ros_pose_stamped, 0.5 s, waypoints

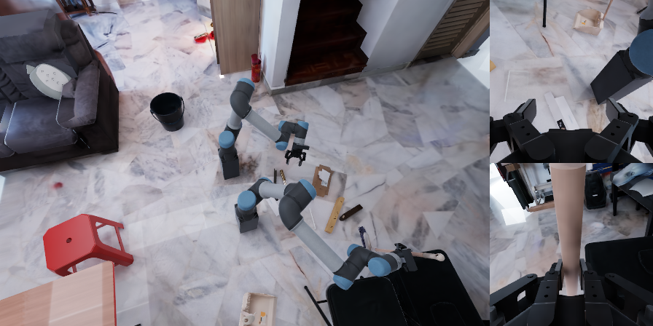R 668 -825 690, 89 1 -46, -10 -97 -20, 18. L 398 -83 484, -37 -61 -70, -93 26 26, 85. Camera -175 -786 1945, 15 48 -86, 96 -29 0
right_pose: {position: {x: 0.6681, y: -0.8255, z: 0.6898}, orientation: {x: -0.849, y: 0.094, z: -0.517, w: 0.061}}
right_gripper: {position: 0.0183}
left_pose: {position: {x: 0.3976, y: -0.0827, z: 0.4839}, orientation: {x: 0.594, y: -0.705, z: 0.122, w: 0.366}}
left_gripper: {position: 0.0849}

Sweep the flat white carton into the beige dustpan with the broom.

right_pose: {position: {x: 0.6342, y: -0.6210, z: 0.7597}, orientation: {x: -0.878, y: -0.001, z: -0.462, w: 0.127}}
right_gripper: {position: 0.0000}
left_pose: {position: {x: 0.3976, y: -0.0825, z: 0.4839}, orientation: {x: 0.594, y: -0.705, z: 0.122, w: 0.366}}
